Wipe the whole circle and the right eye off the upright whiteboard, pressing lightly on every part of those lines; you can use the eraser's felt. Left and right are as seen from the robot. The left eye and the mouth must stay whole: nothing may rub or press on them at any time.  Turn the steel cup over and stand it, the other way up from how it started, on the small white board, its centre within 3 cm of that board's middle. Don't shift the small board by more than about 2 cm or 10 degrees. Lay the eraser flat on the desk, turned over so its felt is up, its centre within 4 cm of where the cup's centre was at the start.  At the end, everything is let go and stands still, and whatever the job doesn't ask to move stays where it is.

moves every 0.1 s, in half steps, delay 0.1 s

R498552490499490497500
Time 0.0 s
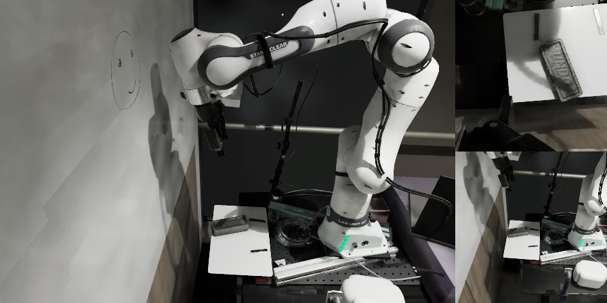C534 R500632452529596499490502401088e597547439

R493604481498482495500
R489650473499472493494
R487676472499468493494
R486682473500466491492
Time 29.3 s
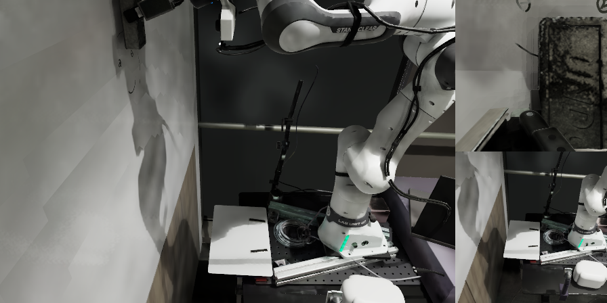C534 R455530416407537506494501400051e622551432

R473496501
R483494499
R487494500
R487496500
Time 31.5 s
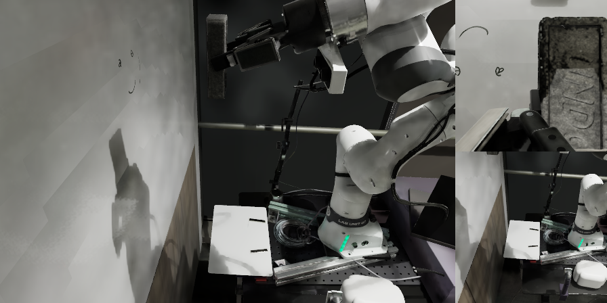C534 R497542382408538508492500400051e652568427

R504498502
hold
hold
hold
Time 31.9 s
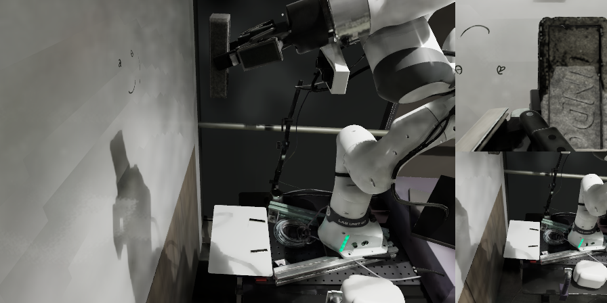C534 R498541382407537508492500400051e653568427

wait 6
R471514542
R444530586
R421544624
R411554641
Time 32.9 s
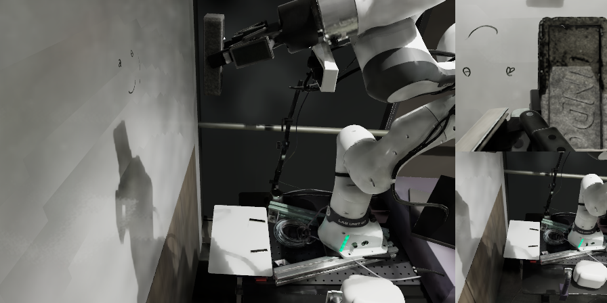C534 R493543390407537508491498400051e652568428

R408558642505496498490
R410558639508496497490
R410556634508496497490
R410554634508496497490
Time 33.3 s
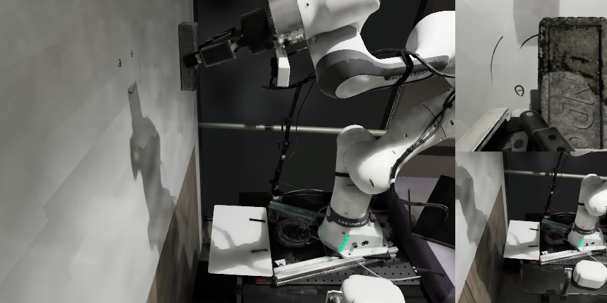C534 R480551413407537508490496401051e648564431

R408548620510496498490
R406544606510496498490
R406530564510496498490
R404518530510494498490
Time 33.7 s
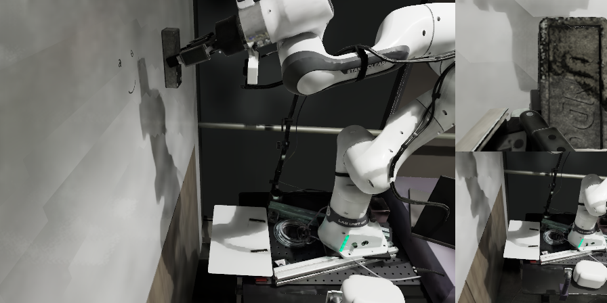C534 R468558433408537508490496401051e639558434

R416502504509494500490
R425494495509496500490
R441490494509496500490
R452490495510496498490
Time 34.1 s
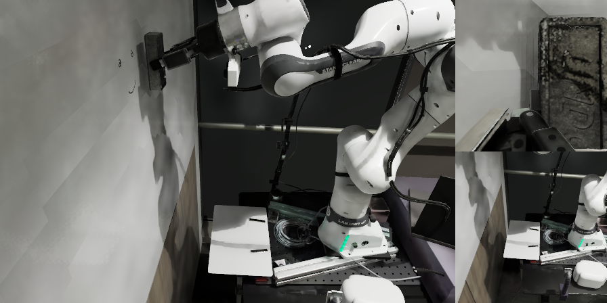C534 R458560436407537507491496401051e630553435

R460490492510496498490
R463492494509498500490
R470494493509498500490
R477496492507498499490
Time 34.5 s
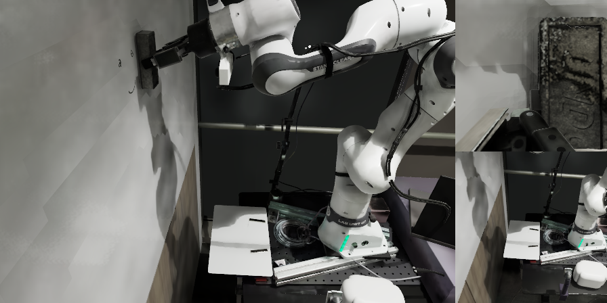C534 R454560437407537507491496401051e625552436

R483496490507498499490
R485496489507496499490
R485496490507496499490
R485496489507496499490
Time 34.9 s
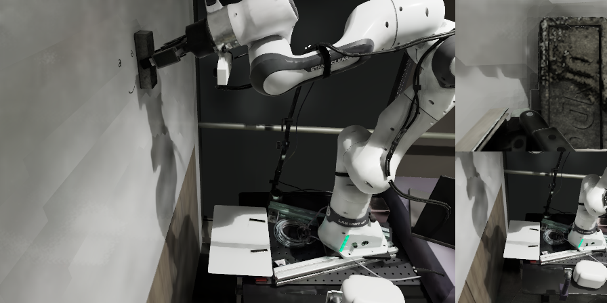C534 R453560437407537507491497400051e625551435

R485496490507498499490
R485496490505498498490
R486496491
R486496493
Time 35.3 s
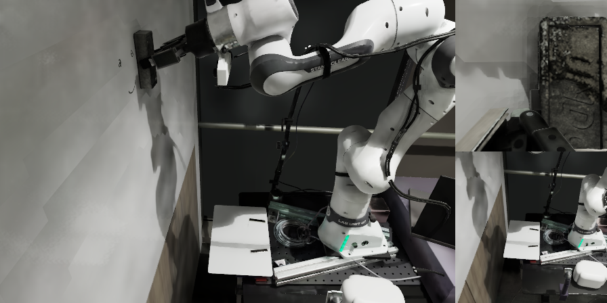C534 R453559437407537508491499400051e624551435

R486498493
R486498493
R486498493
R486498493
R486498493
R486498493
R486498493
R509498491
R532498489
R538458480
R546420473
R537412445
